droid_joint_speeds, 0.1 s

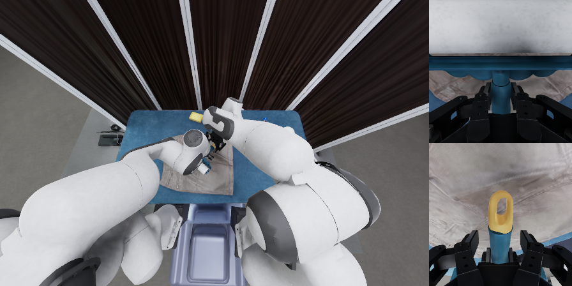R joints 21 21 2 -118 29 115 -7, 429 35 133, -46 30 -84, -55 -83 1, 55. L joints -43 -6 18 -157 3 158 143, 387 63 138, 11 -7 -99, 57 82 1, 25. Camera 190 -3 874, 35 3 -94, 11 -99 1

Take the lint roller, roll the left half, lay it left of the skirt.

[-0.02, 0.01, -0.01, 0.06, -0.01, -0.02, -0.01, 0.35, 0.02, 0.00, -0.02, 0.00, 0.07, -0.01, -0.13, 1.00]
